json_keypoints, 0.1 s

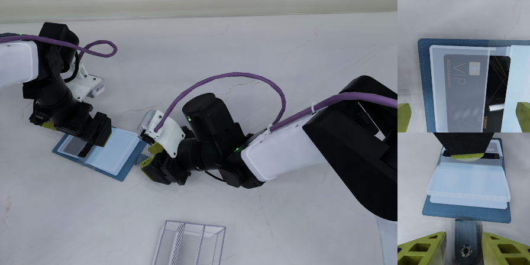R 326 78 31, 30 78 -55, 93 -36 0, 32. L 392 223 27, 11 -8 -99, -41 -91 3, 95. Camera -98 -5 710, 58 -2 -82, -3 -100 0
{"right": {"points": [290.0, -16.1, 96.2, 301.7, 87.0, 30.5, 350.2, 68.4, 30.5]}, "left": {"points": [378.9, 232.2, 146.0, 368.0, 170.6, 28.6, 415.4, 274.9, 25.5]}}

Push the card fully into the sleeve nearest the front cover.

{"right": {"points": [283.3, 3.9, 111.6, 303.5, 104.5, 44.2, 350.3, 82.0, 44.6]}, "left": {"points": [386.5, 229.4, 132.4, 370.9, 169.8, 14.3, 421.5, 273.5, 11.7]}}
